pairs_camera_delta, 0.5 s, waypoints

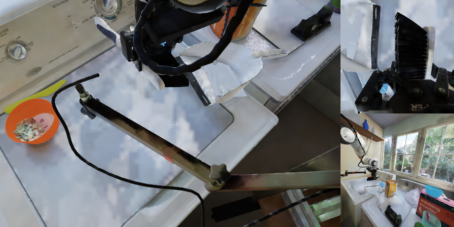R -41 -123 520, -9 53 84, -83 42 -35, 72. Camera 533, 0 -46 -89

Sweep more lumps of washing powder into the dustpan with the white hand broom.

position x=-4 y=+1 z=+1 rotation rx=-0.5 ry=-0.1 rz=+0.5 grip=-40
